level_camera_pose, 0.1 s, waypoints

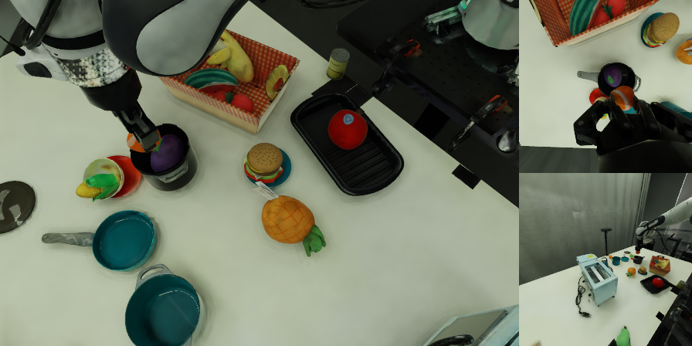R -200 494 321, 1 100 0, 66 -1 -75, 41. Camera 650, 0 89 45, 100 0 0
R450624330501600500566499425041

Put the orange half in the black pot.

R449625331500600500566500425002
